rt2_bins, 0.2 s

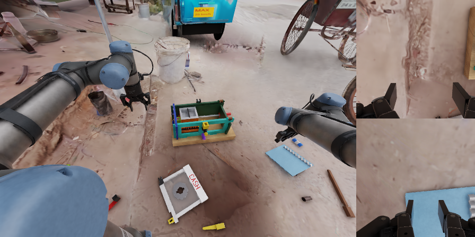R 515 -551 107, 1 8 -100, 29 -95 -8, 34. L 565 255 284, -1 4 -100, 17 -98 -4, 71. Camera 94 4 750, 66 6 -75, 6 -100 -3

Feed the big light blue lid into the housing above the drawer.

0 110 90 130 115 142 138 155 105 163 135 128 128 128 47
